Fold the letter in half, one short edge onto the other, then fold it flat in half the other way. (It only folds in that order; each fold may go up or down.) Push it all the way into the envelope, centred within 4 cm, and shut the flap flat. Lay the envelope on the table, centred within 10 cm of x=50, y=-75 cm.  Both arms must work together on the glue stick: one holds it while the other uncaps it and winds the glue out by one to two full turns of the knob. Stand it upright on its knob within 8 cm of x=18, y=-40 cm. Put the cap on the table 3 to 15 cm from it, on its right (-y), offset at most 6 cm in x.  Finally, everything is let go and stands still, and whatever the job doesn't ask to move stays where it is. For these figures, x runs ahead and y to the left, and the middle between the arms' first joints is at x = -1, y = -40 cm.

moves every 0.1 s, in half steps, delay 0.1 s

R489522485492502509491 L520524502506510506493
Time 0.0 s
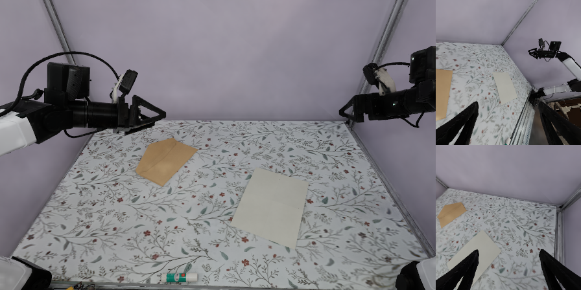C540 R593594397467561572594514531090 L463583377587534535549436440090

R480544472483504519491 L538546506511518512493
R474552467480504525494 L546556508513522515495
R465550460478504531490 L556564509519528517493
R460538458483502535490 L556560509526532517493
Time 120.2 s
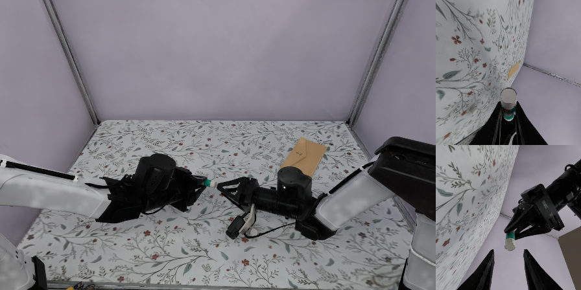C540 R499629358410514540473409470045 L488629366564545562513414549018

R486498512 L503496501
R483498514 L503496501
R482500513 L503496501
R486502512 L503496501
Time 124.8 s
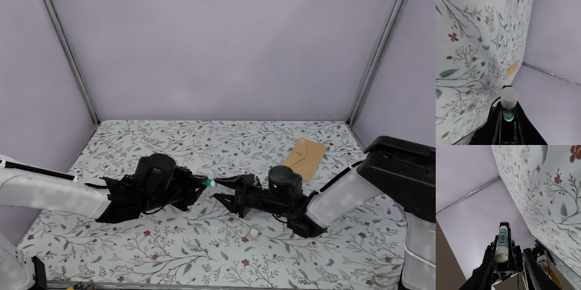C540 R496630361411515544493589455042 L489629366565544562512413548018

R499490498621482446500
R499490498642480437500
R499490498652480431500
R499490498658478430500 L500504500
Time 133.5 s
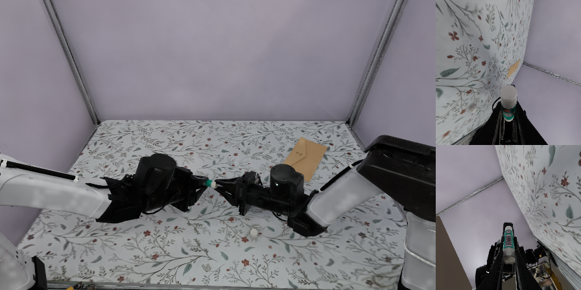C540 R497628362411512545490589456018 L489629365565545562513414549018

R495498487
R495498487
R495500487
R495500487
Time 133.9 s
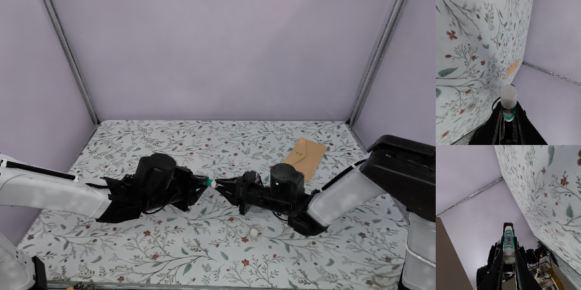C540 R497628363412513545490589455018 L490629365565544562512414549018

R495500487
R495500487 L496502500
R495500487
R495500487
R496500489
R496500489
R496500489
R496500489500494500535
R496500489500494500535
R499502494500498500525
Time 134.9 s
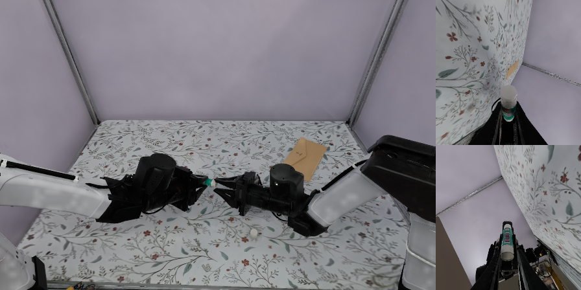C540 R494628358409513540493588454051 L488628367563544564511413548018

R514500520501508502500 L506504490497506499490
R520500535503514501500 L509504488497508499490
R520500535503514501500 L509504488497508499490
R522498538503514501500 L509504488497508499490
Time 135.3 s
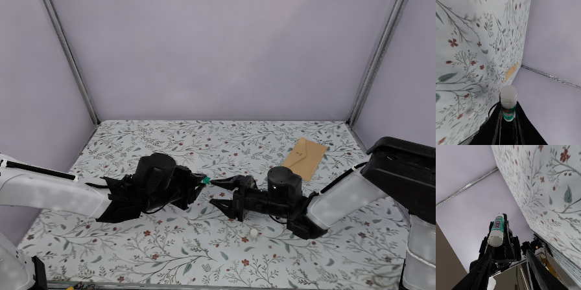C540 R493628356408514537494588453052 L488628367562543565511413548018

R526498541503516501500 L509504488497508499490
R526500541544510484500 L509504488497508499490
R524500542586506465500 L509504488497508499490
R523498540623500450500 L509504488497508499490
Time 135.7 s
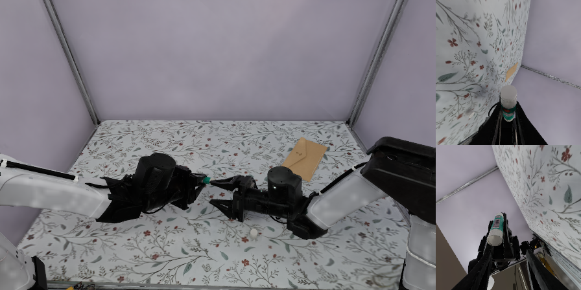C540 R493628356408514536499593463052 L488628367562543565511413548018

R523498540645498440500 L507504489497506499490
R523498540657498436500 L505502493
R523498540662498433500 L503502494
R523498540665498433500 L504500495
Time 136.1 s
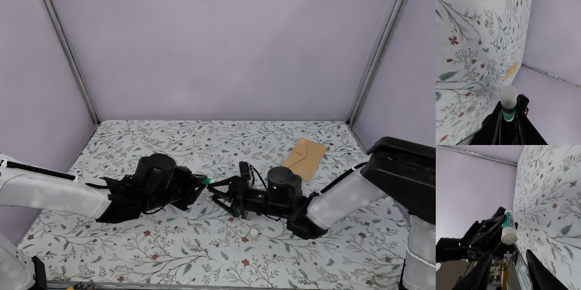C540 R493628355407513535524593528052 L488629366563544564512413548018

R524498542665498433500 L504500495
R525498543666498432500 L504500495
R525498543666498432500 L504500495
R524498542666498432500 L504500495
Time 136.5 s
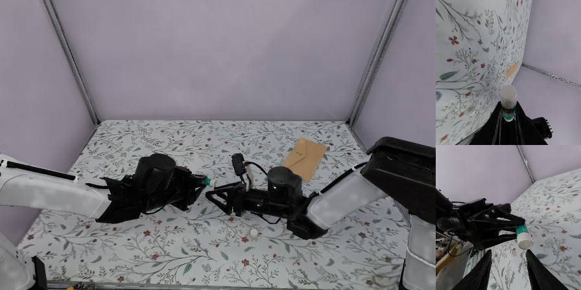C540 R493629355407514535537541583052 L489628366564543564511413548018

R522494543669496433500 L502502496
R520488544670496435500 L501506495
R520480546673494435500 L500510493
R517474546634500456460 L499514494496502505490
